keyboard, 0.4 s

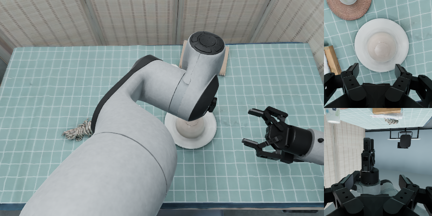R 233 608 205, -94 0 33, -33 0 -94, 85. L 81 678 288, 0 100 0, 97 0 -25, 68. Camera 860, -2 92 40, 100 2 0

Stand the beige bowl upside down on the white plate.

esc
